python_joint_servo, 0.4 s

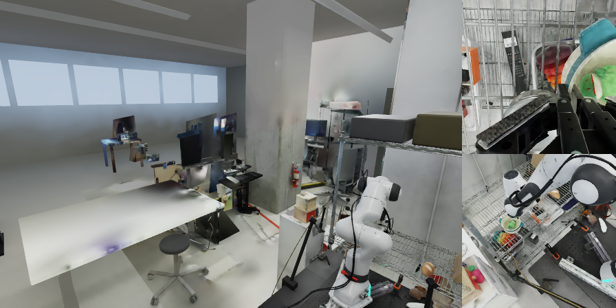R joints 9 43 4 -104 -1 148 7, 627 156 31, -1 4 -100, -11 99 4, 4. Camera -1171 -425 1085, 59 77 -24, 79 -61 0
arm.servo_j([0.165, 0.756, 0.068, -1.808, -0.026, 2.580, 0.130])
arm.gripper.move(0.004)

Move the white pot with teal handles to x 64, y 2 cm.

arm.servo_j([0.160, 0.637, 0.080, -1.854, -0.012, 2.503, 0.128])
arm.gripper.move(0.000)
